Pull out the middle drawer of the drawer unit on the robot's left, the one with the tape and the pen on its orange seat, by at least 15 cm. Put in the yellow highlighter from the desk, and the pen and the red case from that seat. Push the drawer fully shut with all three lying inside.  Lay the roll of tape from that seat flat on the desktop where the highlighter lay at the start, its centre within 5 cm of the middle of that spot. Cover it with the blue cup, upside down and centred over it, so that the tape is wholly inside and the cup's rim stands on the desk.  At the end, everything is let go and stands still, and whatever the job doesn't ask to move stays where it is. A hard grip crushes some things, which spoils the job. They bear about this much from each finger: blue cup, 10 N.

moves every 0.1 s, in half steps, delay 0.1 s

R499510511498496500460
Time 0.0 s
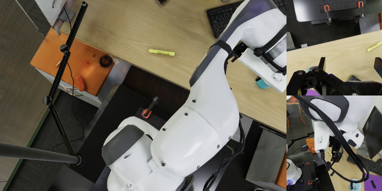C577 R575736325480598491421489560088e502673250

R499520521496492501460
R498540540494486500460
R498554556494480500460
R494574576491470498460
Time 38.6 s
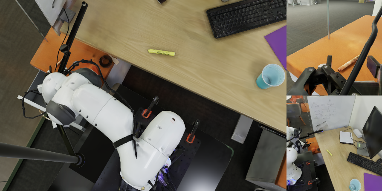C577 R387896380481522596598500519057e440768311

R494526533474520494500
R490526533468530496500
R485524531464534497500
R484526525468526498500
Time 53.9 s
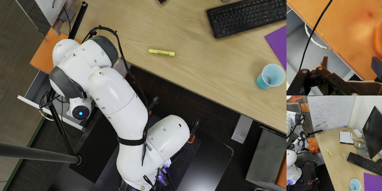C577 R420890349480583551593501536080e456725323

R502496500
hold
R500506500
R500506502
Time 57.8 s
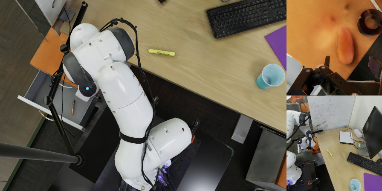C577 R437889362492592539598500520072e466724331

R502496501
R500496502
R498496500
R498496500
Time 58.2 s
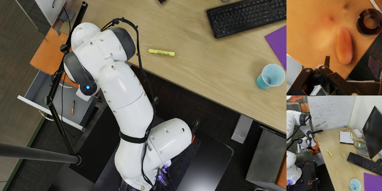C577 R437889363492592539598500520072e467724331

R498496499
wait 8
R500516502500500500495
R500532506500500500495
R499556511500500500495
R498578515498500499500
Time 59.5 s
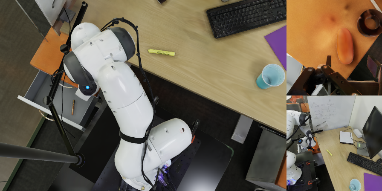C577 R437890362492592539598500520067e467725332

R495586520
R495586522
R497576521
R501564520
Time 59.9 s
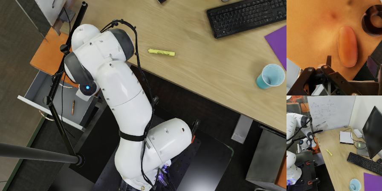C577 R436898363492592538598500520067e466731333

R503548520
R504536517
R505528513500502500460
R505524511500502500460
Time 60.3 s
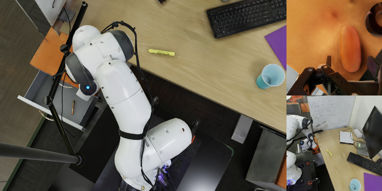C577 R436901365492592539598500520065e465735334

R506522509500500500460
R506520507500500500460
R505516505498500500460
R503512503500500500461
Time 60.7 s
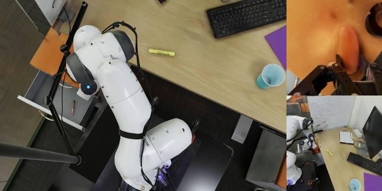C577 R436902366492592539598500520038e466737335

R502512500498500500461
R501512498498500500461
R501512496
R501512496
R503512495
R503512495
R503512495
R503512495
R503512495
R503512495
R503512495
R503512495
R503512495
R503512495
R503494495500500500490
R503474497502500500490
R505450495501502498490
R504426493
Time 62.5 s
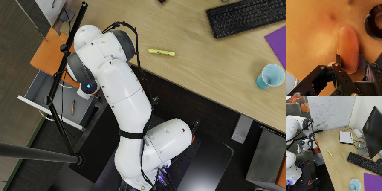C577 R436902366492592539598500519038e466736334

R505414480502498491490
R506410467501492487490
R508422440495478481490e463418443
R508438416490466476490
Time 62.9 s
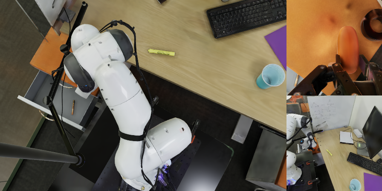C577 R436895364495593537597496522038e463731331

R505454398480452476490
R503464388472442478490
R493470388462440487490
R486472394453440495490
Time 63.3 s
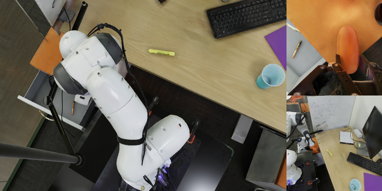C577 R435892348497598522587492548038e458728326

R477484409452446506490
R470502423454450514490
R467534436461456518490
R463560441464458521490
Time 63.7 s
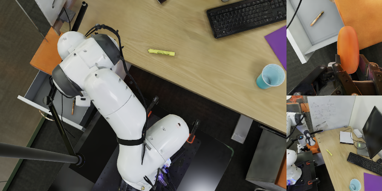C577 R430890336490600498572509569038e458732328

R448578449475458523490
R432586453482458527490
R407590459495456528490
R386592465503454530490
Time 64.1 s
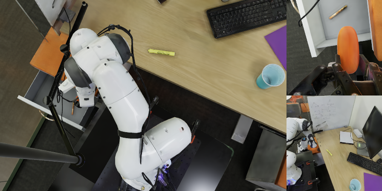C577 R423902330481597485555523580038e463746334

R382596480519454526490
R385602492531458523490
R405606501537464515490
R427608506540468511490
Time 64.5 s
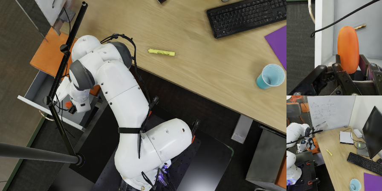C577 R408916327473596490534519592038e462761334

R452608516542472504490e482584469
R467606525543474499490e483580467
R484602533542478496490
R496598540541482492490
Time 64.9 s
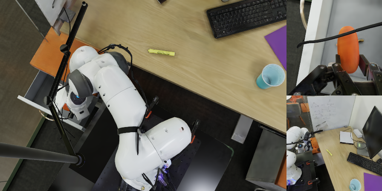C577 R403932330473596507521499598038e459773329

R508590549540484486490
R517582558541486483490
R518564553536484481490
R514550546532484480490
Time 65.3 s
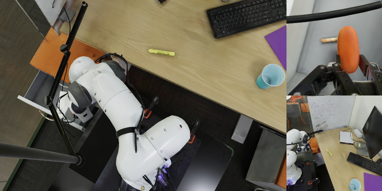C577 R408945337480595523514480597038e456782323

R510532531525482477490
R507522521523480476490
R507512513517482479490
R511506512514484482490
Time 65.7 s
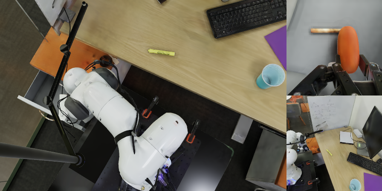C577 R410949340489595530503470595038e451786316

R509502510509488487490
R507500513508494492490
R503498512505496495515
R500496508505498497515
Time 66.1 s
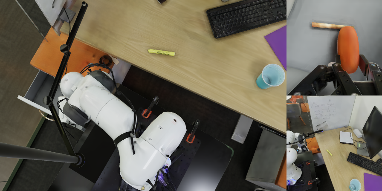C577 R412950341492594532497468595038e449786313

R500496506506498499515
R499496504504500499510
hold
hold
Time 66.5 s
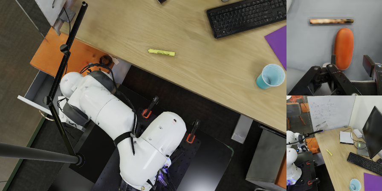C577 R411950341492594532496467594054e449786313

hold
hold
hold
hold
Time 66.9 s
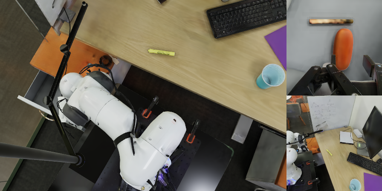C577 R411950342492594533495466594054e449786313

R504498499
R504498499
R504498499
R501498498
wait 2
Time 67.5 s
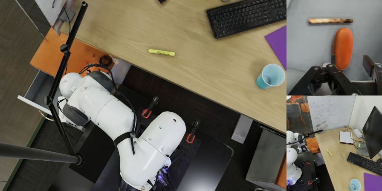C577 R412950342492594533496466594054e449786313

hold
hold
hold
hold
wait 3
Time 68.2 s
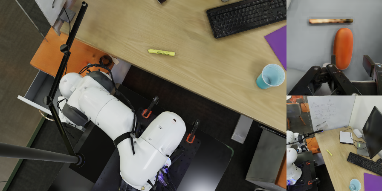C577 R411950341492594533497466594054e449786313

hold
hold
R501486498
R500470494497502503500
R496458484495502505500
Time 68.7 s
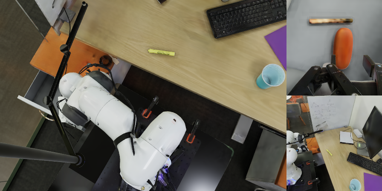C577 R412949341492594533498466594054e448784313

R490450476493500506500
R481450466490496509500
R473454459486494512500
R471452460481496515500
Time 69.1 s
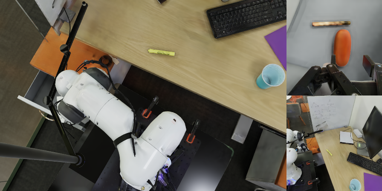C577 R410943338489594531498469595054e447778315

R472450462478498518500
R479434464468500518500
R485420467459502519500
R497396470451504519500
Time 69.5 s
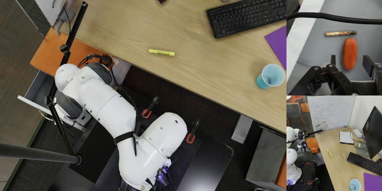C577 R406936331481596519500480598054e450772321

R507378471444506516500
R525370477444508514500
R539370482447510509500
R548384496458514504500
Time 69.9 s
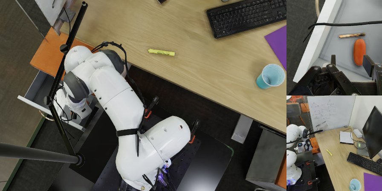C577 R408919327475597493505508600054e458763331

R553396505467518500500
R550406518479528497500
R547412531486534493500
R544412553498544490516
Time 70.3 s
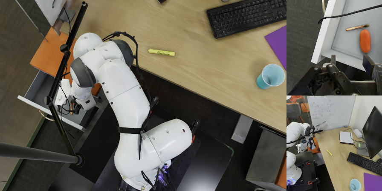C577 R415906328475595483517521596054e465753336

R542412568504552491516
R548422583514560488513
R556436593519568487500
R572448591523572484500
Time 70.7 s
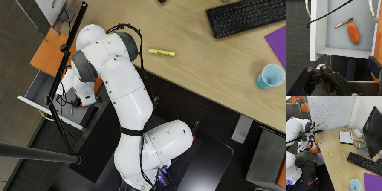C577 R421896337477597493544517588070e469740337

R584456586523574484500
R592456580522574482500e558416502
R598452576522576482500e555418497
R599442572521576484500
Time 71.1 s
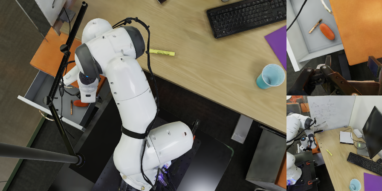C577 R434892348488599511575502566070e475729337

R593430567521576486500
R581414566524574488500
R570402567526574489500
R556388568529574493500
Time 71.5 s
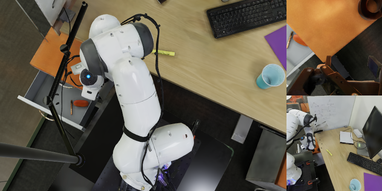C577 R447883355502597522594490533070e480717334

R544376567532574494500
R536366561534576496500
R528358553536576497500
R523356544538576497500
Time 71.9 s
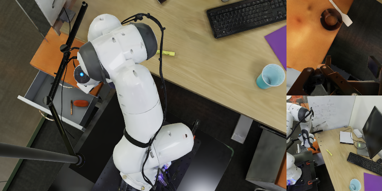C577 R455867363518593532598484492070e482703326

R524358537538576497500
R532368537536574497500
R538378538532572498500
R555396546531572498500
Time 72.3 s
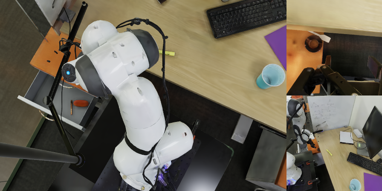C577 R462850366535586537587485453070e483691314

R567410551528574497500
R583424558526578496500
R594434561524582496500
R605442566522588497500
